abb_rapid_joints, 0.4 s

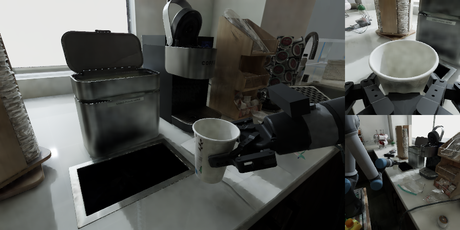R joints -191 -72 149 -218 -38 -32, 457 247 120, 62 68 -38, 74 -67 -1, 74. Camera 264 485 325, 75 -52 -41, -56 -83 3
MoveAbsJ [-190.9,-72.4,148.8,-217.6,-37.9,-32.0], vmax, fine, tool0;
g_MoveTo 74.0;

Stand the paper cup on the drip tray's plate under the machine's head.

MoveAbsJ [-186.1,-69.0,145.5,-227.8,-52.5,-18.4], vmax, fine, tool0;
